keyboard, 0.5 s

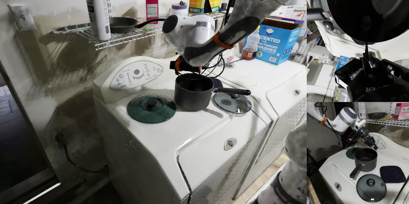R 234 385 874, 52 67 54, -81 18 56, 14. Camera 567, 0 58 81, 100 -1 0

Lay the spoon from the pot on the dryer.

> a19 r62 s47 k6 e3 j7 x14
